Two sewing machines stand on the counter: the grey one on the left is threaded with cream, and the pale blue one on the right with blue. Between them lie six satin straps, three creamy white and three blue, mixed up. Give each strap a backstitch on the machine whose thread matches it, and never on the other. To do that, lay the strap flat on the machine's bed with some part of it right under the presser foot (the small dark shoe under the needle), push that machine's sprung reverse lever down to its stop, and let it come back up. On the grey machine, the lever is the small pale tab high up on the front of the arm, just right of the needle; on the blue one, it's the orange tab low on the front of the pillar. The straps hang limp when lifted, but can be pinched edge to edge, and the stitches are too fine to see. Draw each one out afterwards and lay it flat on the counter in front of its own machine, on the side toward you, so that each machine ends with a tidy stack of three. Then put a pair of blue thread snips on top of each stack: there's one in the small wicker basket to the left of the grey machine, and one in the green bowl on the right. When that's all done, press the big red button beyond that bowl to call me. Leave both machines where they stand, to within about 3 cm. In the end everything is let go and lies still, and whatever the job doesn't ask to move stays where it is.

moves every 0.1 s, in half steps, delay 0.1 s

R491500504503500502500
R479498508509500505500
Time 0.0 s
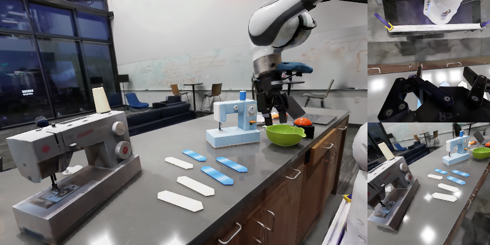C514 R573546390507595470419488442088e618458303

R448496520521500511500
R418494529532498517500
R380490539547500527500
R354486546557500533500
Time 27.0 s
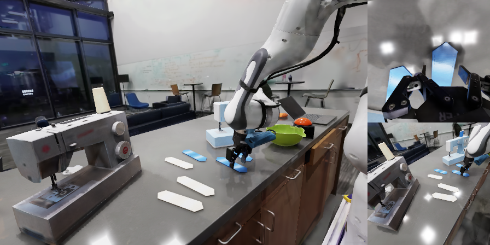C514 R553603432491599514415499447072e586456349

R492504505
R492500505
R492498505
R494498506
R494498506
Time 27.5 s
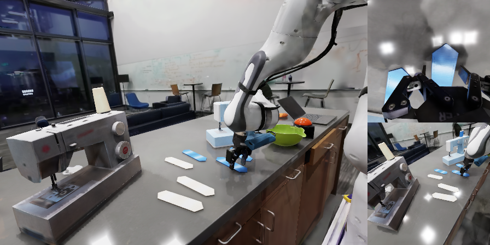C514 R553604432491599514415499447072e586457350

R497500505
hold
hold
hold
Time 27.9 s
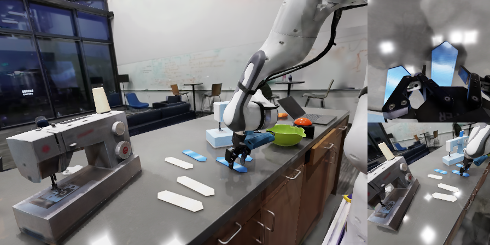C514 R553603433490599514415499447072e586457350

hold
R501502498500500500460
R501504498500500500460
R500502500500500500460
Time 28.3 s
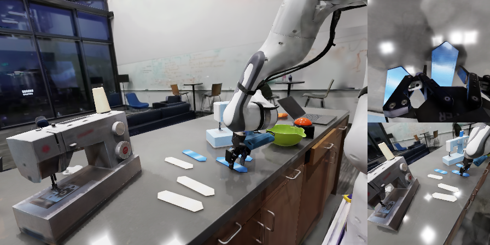C514 R553604433490599514415499447063e585457351

R499504497500500500460
R503496492498500499460
R503486492498502499460
R503458492500506500460
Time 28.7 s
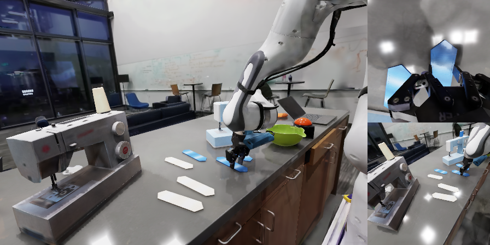C514 R552603433490598515415499447049e586457350

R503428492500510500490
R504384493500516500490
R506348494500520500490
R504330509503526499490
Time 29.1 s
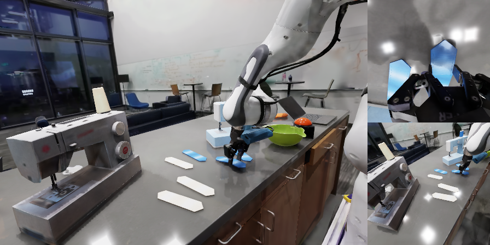C514 R550596434490598515413499451045e588455345

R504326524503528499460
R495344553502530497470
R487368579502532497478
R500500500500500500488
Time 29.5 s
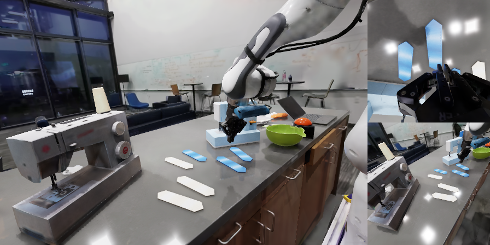C514 R547571440489598518407496462006e595452333

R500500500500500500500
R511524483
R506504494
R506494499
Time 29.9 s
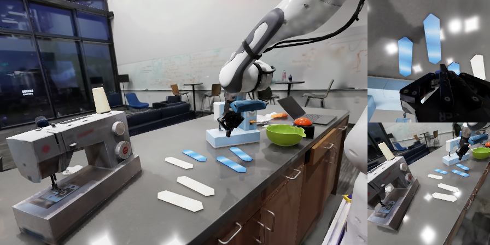C514 R545569441489598518407496464000e595452333

R506494499
R509504494503500499540
R514512490501496498540
R526538474500490496540
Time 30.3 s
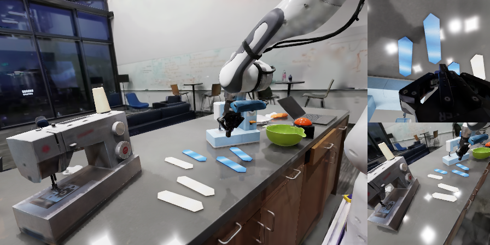C514 R545569441489598518407496464008e595452333

R537562459500484493540
R542588455500480493540
R545602455500480493540
R538608469500486493530
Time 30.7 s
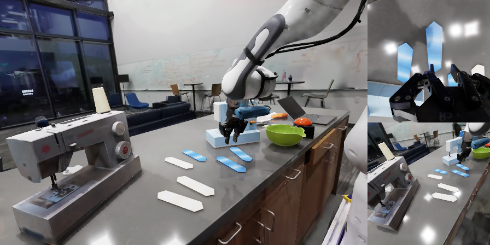C514 R548577436490598516410498457046e594452334

R529608480500492496521
R518600490501496498511
R512592496
R510574499
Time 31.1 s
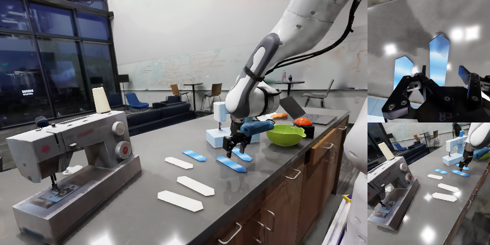C514 R551592433491598515411499454072e591454341

R507558500
R506544501
R504534500
R504522500
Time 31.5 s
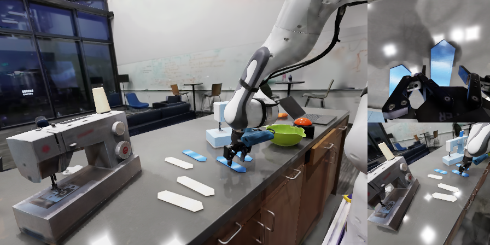C514 R552601433491598515411499454072e587456348

R503512502
R503506502
hold
hold
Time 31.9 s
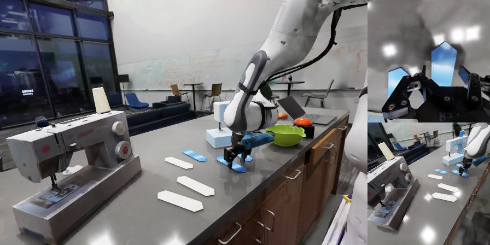C514 R552603433491598515411499454072e586456350

hold
hold
hold
hold
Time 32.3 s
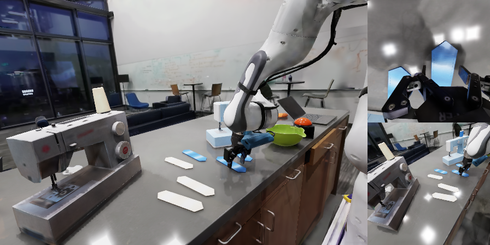C514 R552603433491598516412499453072e586456350

hold
hold
hold
R501504498500500500460
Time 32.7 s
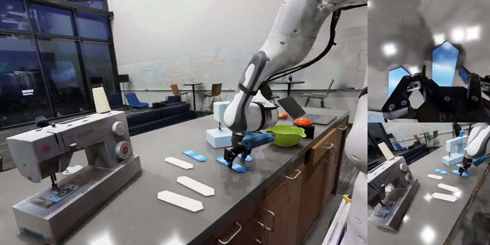C514 R552603433491598516412500453072e585457350

R501508498500500500460
R501508498500500500460
R499506497500500500460
R500496496498500499460
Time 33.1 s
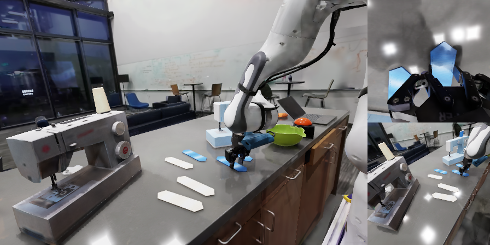C514 R552603434491598516412500453050e585457350

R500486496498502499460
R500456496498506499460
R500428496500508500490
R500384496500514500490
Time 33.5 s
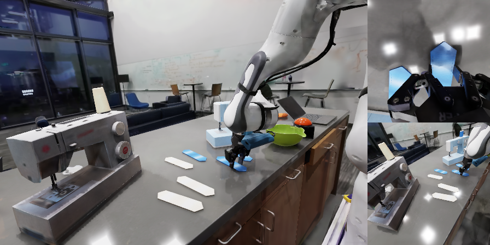C514 R552602434491598517411500454050e586456349

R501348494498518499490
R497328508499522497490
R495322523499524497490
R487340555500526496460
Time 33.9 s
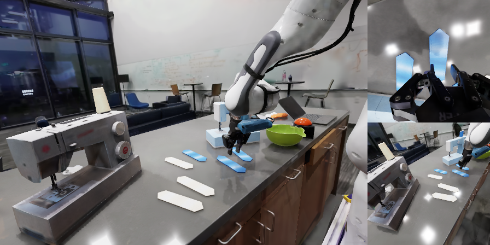C514 R550584436491598518408498460036e592453338

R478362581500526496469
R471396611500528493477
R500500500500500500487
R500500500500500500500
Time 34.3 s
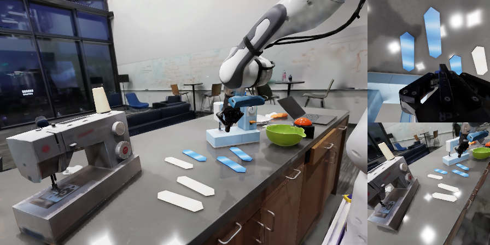C514 R545563446489597521405496469001e596452332

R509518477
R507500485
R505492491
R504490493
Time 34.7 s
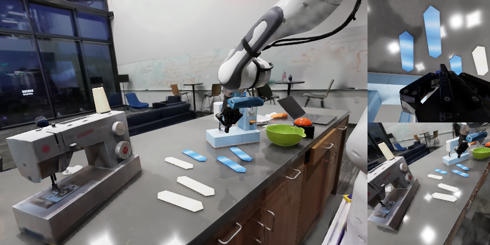C514 R545566445489597520405496469000e595452334

R504490493
R508498486501498498540
R512506481501498498540
R522530469498492496540
R531552458497488493540
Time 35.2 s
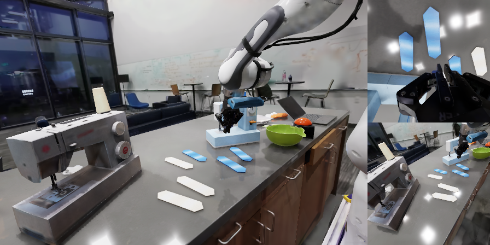C514 R545566444489597520405496468018e595452333

R538578446495484492540
R543594437494480491540
R541600445495484492530
R534598460497488493521
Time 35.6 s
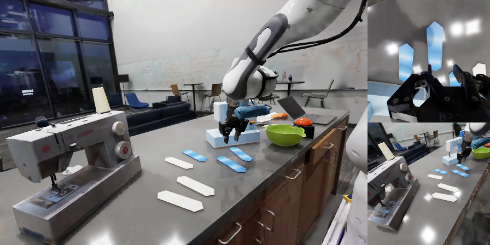C514 R548576436491598517408498460056e595452333

R524598480499494497511
R516598493
R510592504
R507586507
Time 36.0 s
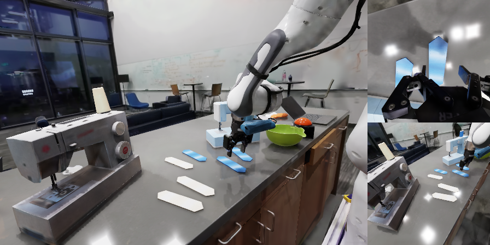C514 R551590431491598516410499456072e593453338

R504570509
R501556510
R497544508
R496536507
